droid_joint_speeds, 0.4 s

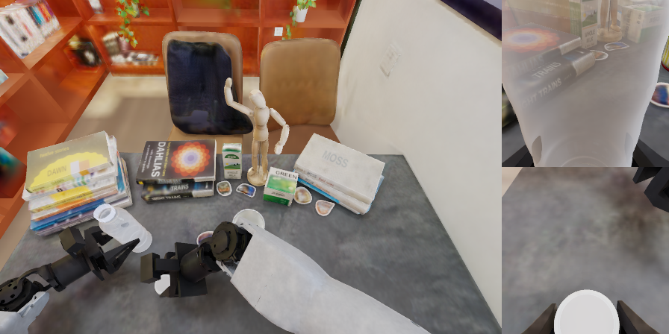R joints -18 -20 58 82 4 -10 55, 376 154 65, -21 76 -62, 97 25 -2, 39. L joints -12 30 -8 -77 22 -21 44, 488 260 69, 65 -74 -18, -75 -66 -1, 56. Camera 286 -26 606, 60 -3 -80, -3 -100 1

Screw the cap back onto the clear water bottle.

[-0.44, 0.17, -0.01, -0.30, -0.09, 0.13, 0.49, 1.00, 0.00, 0.00, 0.00, 0.00, 0.00, 0.00, 0.00, 0.83]
